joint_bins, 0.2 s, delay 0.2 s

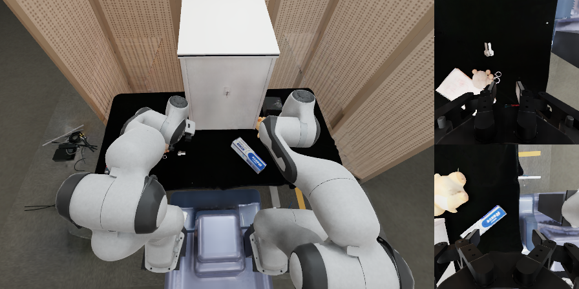R joints -1 -40 1 -154 0 113 45, 332 -249 298, 0 0 -100, -100 0 0, 85. L joints 4 -19 -12 -153 13 132 29, 391 236 196, 0 23 -97, -100 1 0, 34. Camera -146 19 1122, 51 -1 -86, 2 -100 2

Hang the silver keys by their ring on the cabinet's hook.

128 128 128 128 128 128 128 255 129 151 125 138 153 131 103 101
